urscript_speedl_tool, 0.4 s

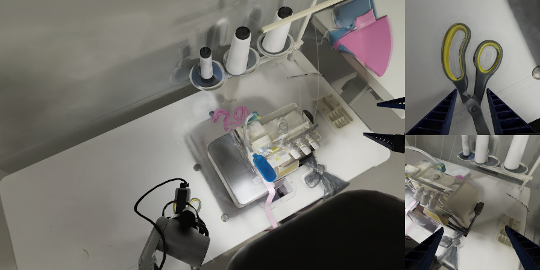R 457 651 323, -67 59 44, 55 1 83, 103. L -52 892 79, 1 97 26, 100 0 -3, 51. Camera 924, 0 92 39, 100 0 0

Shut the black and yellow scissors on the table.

speedl(in_tool([0.000, 0.000, 0.000, 0.00, 0.00, 0.00]), a=5) # right
rq_move(0) # right
speedl(in_tool([0.002, -0.002, -0.002, -0.01, 0.01, 0.00]), a=5) # left
rq_move(230) # left
